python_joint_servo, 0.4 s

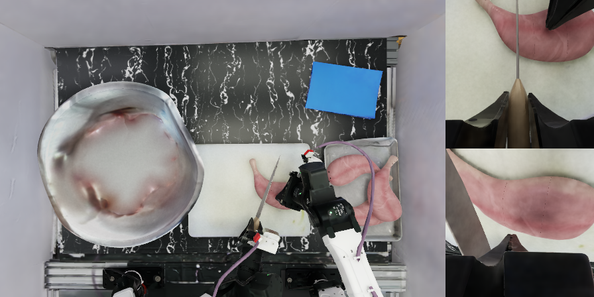R joints 14 99 71 -53 -15 36, 296 -170 78, 8 27 -96, -33 -90 -28, 0. L joints -74 106 70 -13 -42 -35, 215 -93 92, 78 -28 -56, -35 -94 -1, 20. Camera 455 0 852, -2 1 -100, 0 -100 -1
right.servo_j([0.238, 1.735, 1.241, -0.927, -0.256, 0.622])
right.gripper.move(0.000)
left.servo_j([-1.289, 1.854, 1.223, -0.234, -0.732, -0.610])
left.gripper.move(0.020)

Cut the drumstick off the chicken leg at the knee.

right.servo_j([0.217, 1.752, 1.179, -0.857, -0.264, 0.569])
left.servo_j([-1.313, 1.944, 1.341, -0.309, -0.770, -0.677])
left.gripper.move(0.000)
